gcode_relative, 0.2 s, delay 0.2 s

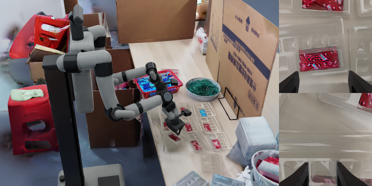R 520 -178 83, 21 10 -97, 45 -89 0, 28. L 525 107 113, 41 -6 -91, -13 -99 0, 51. Base. Camera 101 -1494 1283, 13 82 -56, 99 -16 0

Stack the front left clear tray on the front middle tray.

T1 G91 G1 X0.0 Y0.0 Z0.0 A0.0 B0.0 C0.0 S25.6
T2 G91 G1 X0.1 Y7.8 Z2.5 A0.1 B-0.5 C0.2 S52.3
